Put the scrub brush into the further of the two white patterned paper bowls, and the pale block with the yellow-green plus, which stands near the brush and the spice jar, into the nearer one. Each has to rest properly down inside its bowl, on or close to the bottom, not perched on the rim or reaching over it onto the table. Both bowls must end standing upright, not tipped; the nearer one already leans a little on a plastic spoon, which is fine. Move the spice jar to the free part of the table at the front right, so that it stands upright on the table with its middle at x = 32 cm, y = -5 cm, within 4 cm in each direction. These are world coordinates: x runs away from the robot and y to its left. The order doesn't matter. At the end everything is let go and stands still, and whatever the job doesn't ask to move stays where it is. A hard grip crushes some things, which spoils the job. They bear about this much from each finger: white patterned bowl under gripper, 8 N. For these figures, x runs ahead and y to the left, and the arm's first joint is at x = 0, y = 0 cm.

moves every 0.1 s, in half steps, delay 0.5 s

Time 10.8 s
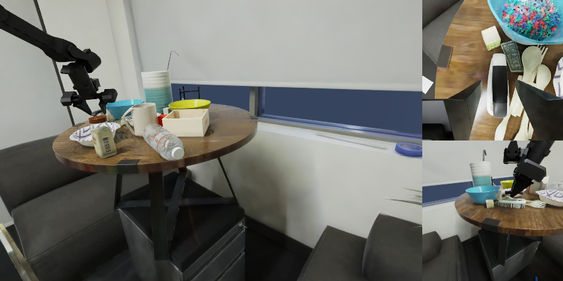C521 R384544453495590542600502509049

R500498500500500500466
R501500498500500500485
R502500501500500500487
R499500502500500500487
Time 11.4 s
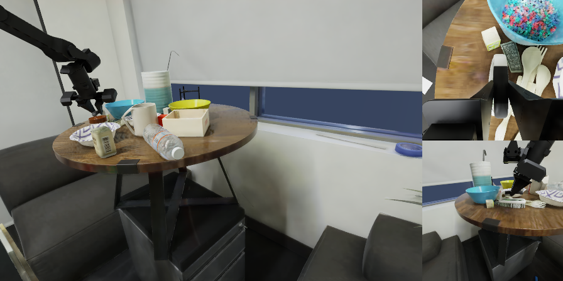C521 R384544453496590543600501508014

R501454484
R519424477
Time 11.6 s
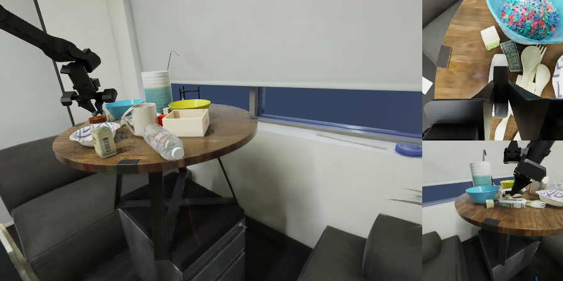C521 R385544453496590543600501508013

R536406475504498501490
R575424486510498501490
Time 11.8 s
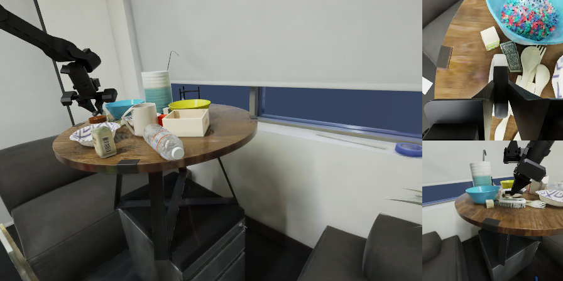C521 R385543453496590543600501508013

R604450498515500501490
R621482511515500501490
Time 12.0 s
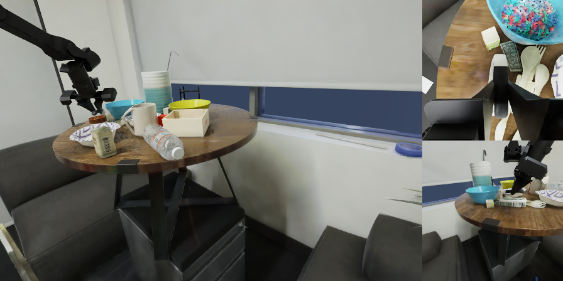C521 R385540452496591542600501508013

R623498518515500501490
R615512521515498501490
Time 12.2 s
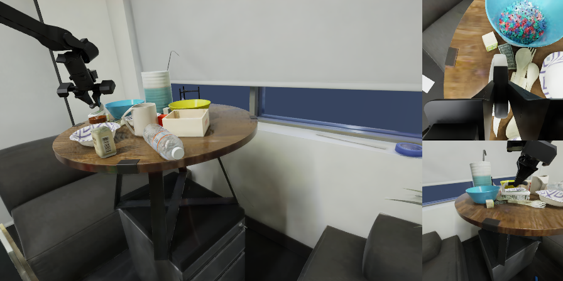C521 R388530449495590543600502508013

R607516520515500501490
R576524514510500501490
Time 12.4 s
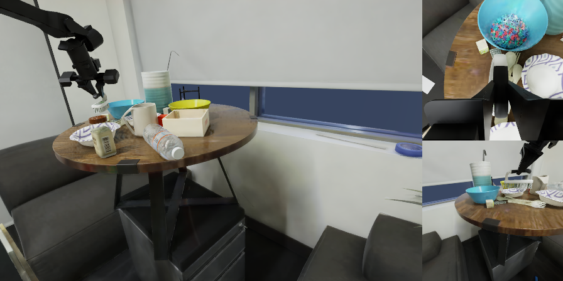C521 R398525449495588548600502508013

R545532509506500500490
R517520506
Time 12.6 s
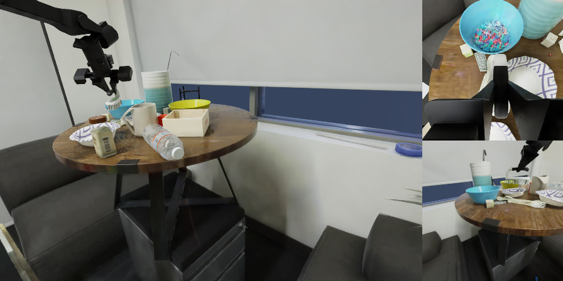C521 R411525451494585552600502508013

R503508503
hold
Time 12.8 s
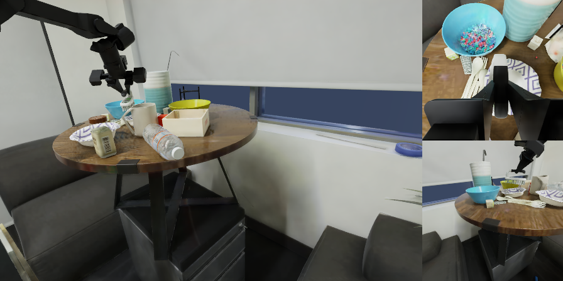C521 R422526453494582557600502509013

hold
hold
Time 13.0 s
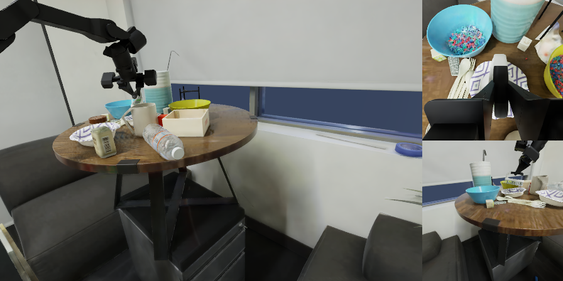C521 R427530454494581559600502508013

hold
R500518500
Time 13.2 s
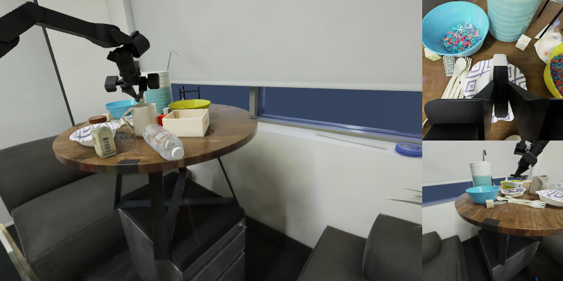C521 R428531454494581559600502508013

R500534500
R500540500
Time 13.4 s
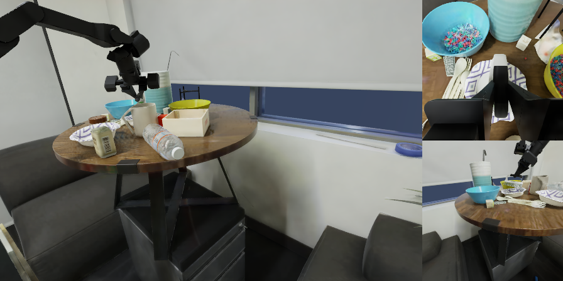C521 R428531454494581559600502508013

R500534500
R500526500
R500524500
R500514500500500500531
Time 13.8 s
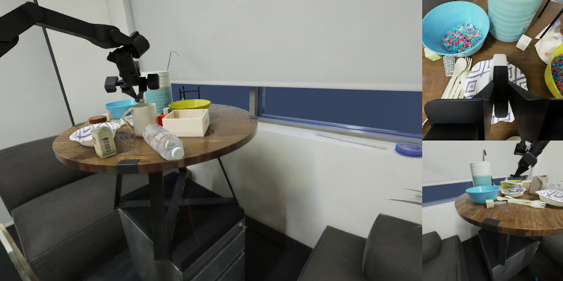C521 R428534454494581559600502508013

R500506500500500500531
R500502500497500501526
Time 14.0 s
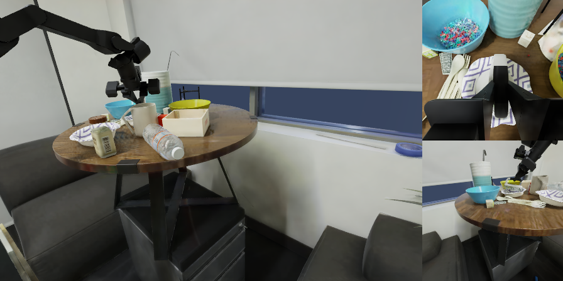C521 R428537454494580559600501508013

R500502500497500501505
hold
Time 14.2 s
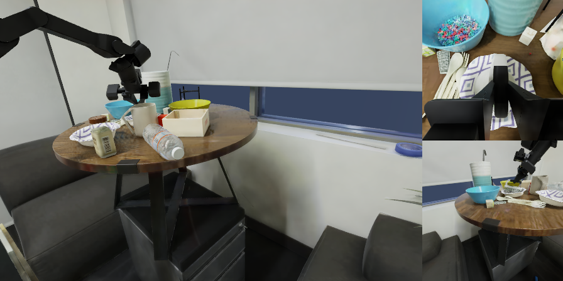C521 R428539454494580559600502508013

R501504498
hold
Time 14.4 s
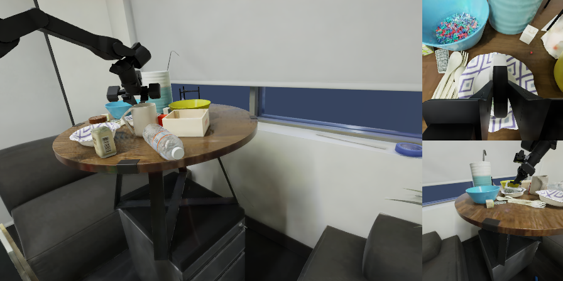C521 R428540454494580559600501508039

hold
hold
